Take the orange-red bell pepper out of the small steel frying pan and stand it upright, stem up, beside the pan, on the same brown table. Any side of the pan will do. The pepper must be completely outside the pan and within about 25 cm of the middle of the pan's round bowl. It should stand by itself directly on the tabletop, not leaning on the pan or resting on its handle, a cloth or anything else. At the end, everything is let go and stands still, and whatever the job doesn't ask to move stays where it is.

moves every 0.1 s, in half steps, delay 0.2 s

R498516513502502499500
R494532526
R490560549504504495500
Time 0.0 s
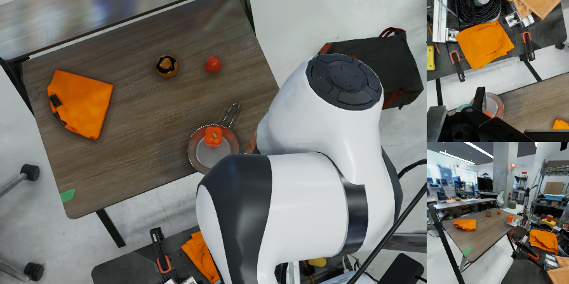C578 R510683265481595477404477487088e538625164

R487580564505506493500
R483602578506508490500
R481614587508508489500
R482622592507510487500
R482624592507510487500
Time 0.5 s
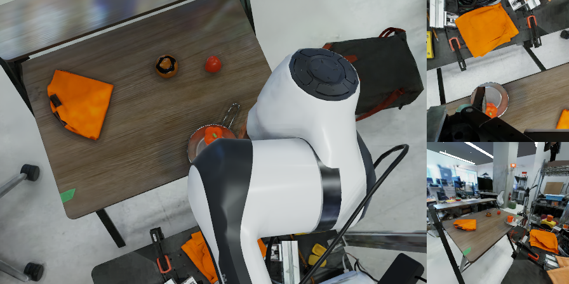C578 R508695275481596481403479489088e536623170

R483626591509510486500
R483626591509510486500
R482628589509510486500
R484628588509510486500
R483630586509510486500
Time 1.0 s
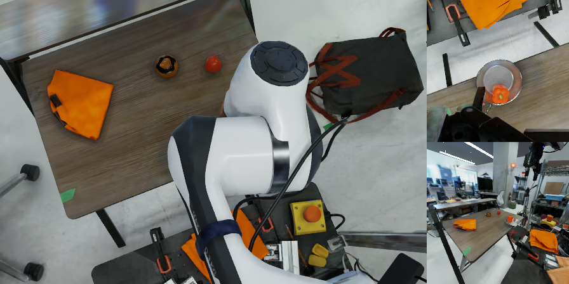C578 R505716290485598486401484494088e531621184

R484632584508510485500
R485634581508510485500
R486636578509510486500
R485634574509510486500
R488630570509508486500
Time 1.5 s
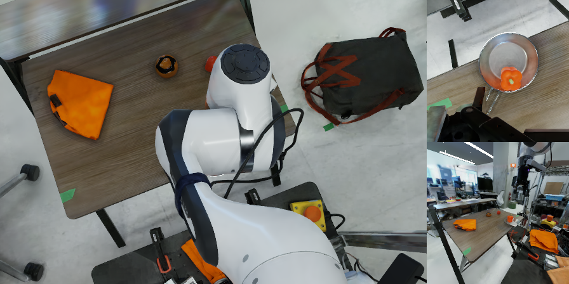C578 R501744305492599493400492500088e524623205

R488614559508508489500
R490598549506506490500
R493574538505506493500
R494556531505504493500
R495540525504504495500
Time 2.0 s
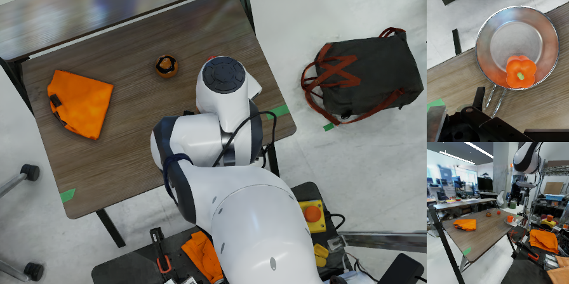C578 R500767314497600497400497504088e518630222

R496530518504502495500
R497516515
R496506514
R496500514
R496496514
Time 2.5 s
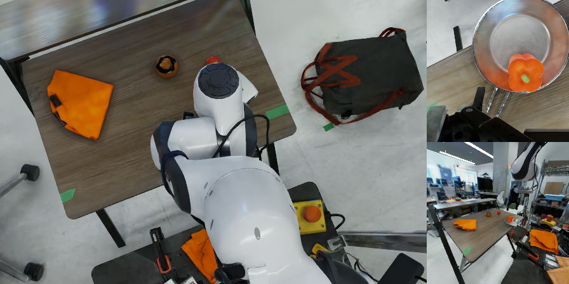C578 R500775316499600499400499506088e516633228

R497496511
R496498509
R497500506
hold
hold
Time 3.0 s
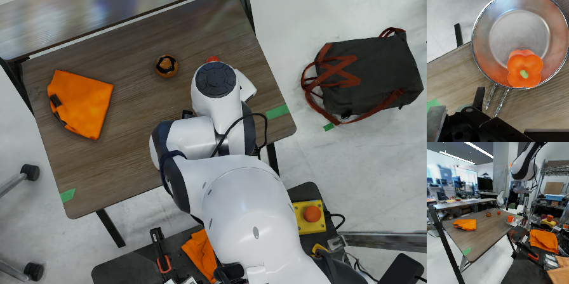C578 R499774317500600500400500506088e516633228

hold
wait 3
R501514497
R498530496
R498558496
R496580497
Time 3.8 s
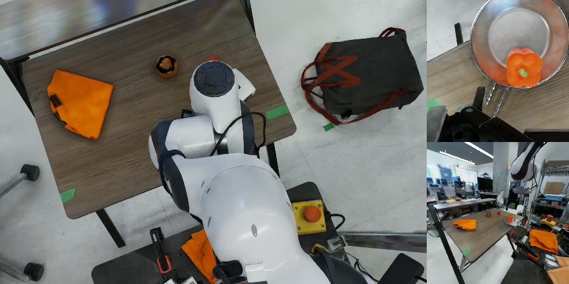C578 R499775317500600500400500506088e515634230

R498584496
R498578496
R498558501
R497540504
R497526506
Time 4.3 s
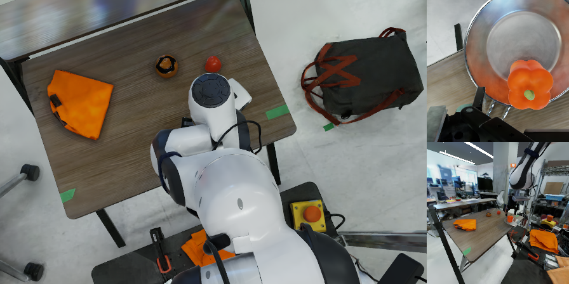C578 R499788316502600500400502505088e513639236

R497516506
R497510504
R497504504
R498502501500502504460
R498500501500502504460
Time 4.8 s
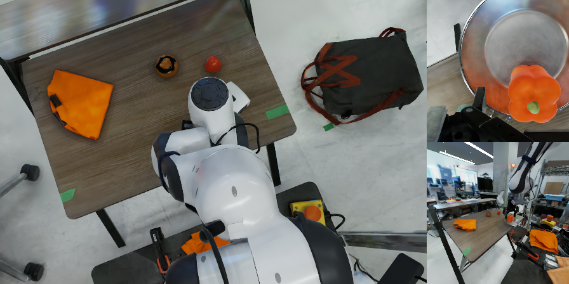C578 R499793317502600500400502505088e512642239

R498500501500502504460
R498500501500500504460
R500500500499498503460
R500500500499498503460
R500500500500498500460
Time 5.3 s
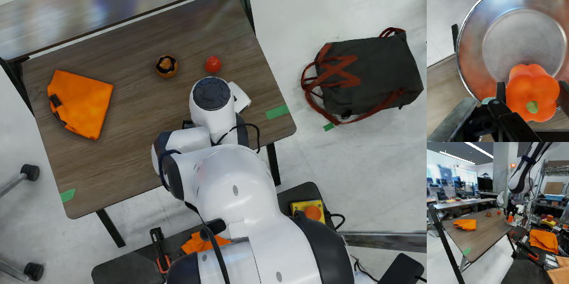C578 R499793317501600500400501506048e512642240

R501500497500498500461
R501502497500498500461
R501502497500500500461
hold
hold
